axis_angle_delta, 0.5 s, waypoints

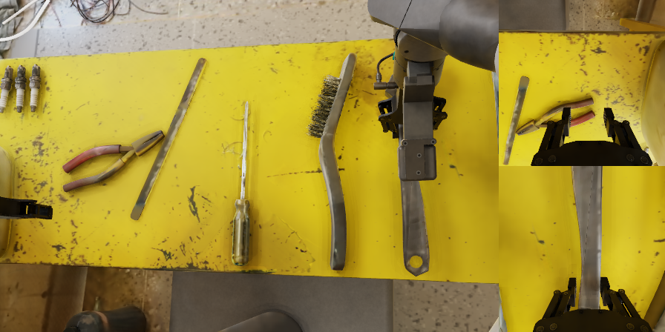R 355 -254 41, -23 2 -97, -4 100 3, 30. L 217 303 116, 1 -1 -100, 0 100 -1, 42. Camera 156 -206 843, 18 23 -96, 4 -97 -22

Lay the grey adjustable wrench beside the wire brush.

right position: 0.0 -0.3 -1.8; rotation: -0.62 -0.34 -0.71 0.3; gripper: 0.0
left position: 0.0 0.0 0.0; gripper: 4.3
